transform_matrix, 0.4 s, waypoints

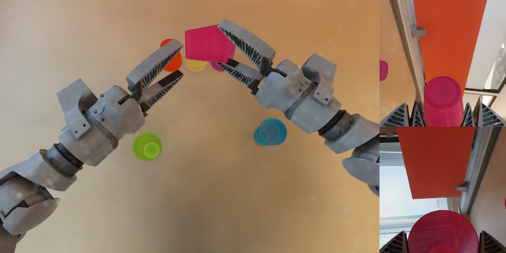R 553 -29 254, 69 72 -9, -10 -3 -100, 81. L 511 67 258, 70 -71 -7, 11 1 99, 80. Camera 298 61 626, 23 -5 -97, -4 -100 4
right matrix: 0.714 -0.095 0.693 0.553 -0.698 -0.028 0.715 -0.029 -0.049 -0.995 -0.086 0.254; gripper: 0.081
left matrix: 0.707 0.111 0.698 0.511 0.702 0.006 -0.712 0.067 -0.083 0.994 -0.073 0.258; gripper: 0.080

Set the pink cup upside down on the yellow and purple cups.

right matrix: 0.705 -0.105 0.701 0.555 -0.706 -0.007 0.708 -0.033 -0.069 -0.994 -0.079 0.254; gripper: 0.075
left matrix: 0.704 0.100 0.703 0.516 0.707 -0.003 -0.707 0.065 -0.069 0.995 -0.073 0.258
